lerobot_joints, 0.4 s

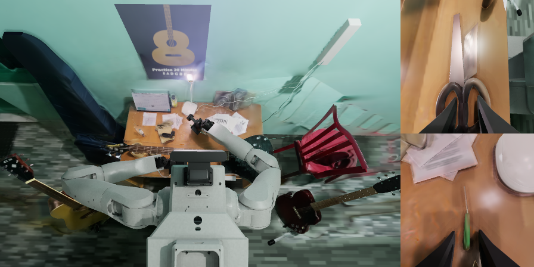R joints -35 -29 66 84 -38 -45 7, 577 32 17, 31 44 -84, 81 -59 -1, 31. L joints 34 63 -89 -119 22 27 18, 276 106 25, 3 -54 -84, -100 -6 0, 26. Camera -29 4 1445, 36 -1 -93, 1 -100 2
{"right_j1.pos": -34.7, "right_j2.pos": -28.7, "right_j3.pos": 65.6, "right_j4.pos": 83.6, "right_j5.pos": -38.3, "right_j6.pos": -45.0, "right_j7.pos": 6.6, "right_grip.pos": 35, "left_j1.pos": 34.1, "left_j2.pos": 63.3, "left_j3.pos": -89.3, "left_j4.pos": -118.6, "left_j5.pos": 22.4, "left_j6.pos": 26.9, "left_j7.pos": 18.3, "left_grip.pos": 29}

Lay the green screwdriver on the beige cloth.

{"right_j1.pos": -36.7, "right_j2.pos": -28.9, "right_j3.pos": 68.4, "right_j4.pos": 82.8, "right_j5.pos": -40.8, "right_j6.pos": -44.2, "right_j7.pos": 5.8, "right_grip.pos": 35, "left_j1.pos": 36.1, "left_j2.pos": 69.5, "left_j3.pos": -87.1, "left_j4.pos": -126.2, "left_j5.pos": 24.4, "left_j6.pos": 29.8, "left_j7.pos": 19.8, "left_grip.pos": 30}
